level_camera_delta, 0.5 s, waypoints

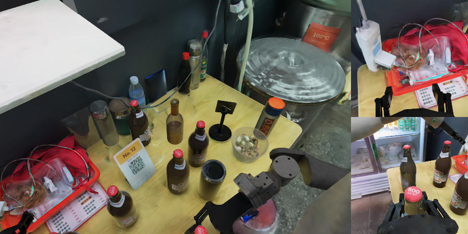R 50 559 117, -84 17 -52, -53 0 85, 29. L -408 589 148, -41 59 70, 86 -1 52, 72. Camera 798, 0 77 64, 100 0 0

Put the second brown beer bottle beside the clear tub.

R634491643501534499471
